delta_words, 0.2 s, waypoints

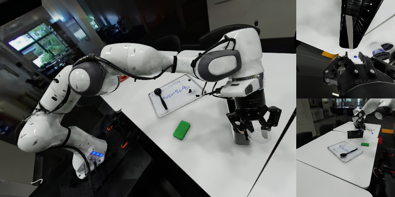R 173 493 206, -6 86 -51, 99 0 -12, 48. Camera 620, -29 63 72, 91 42 0

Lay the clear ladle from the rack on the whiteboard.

R left 2 up 3 away 4 tipaway 0 open 1
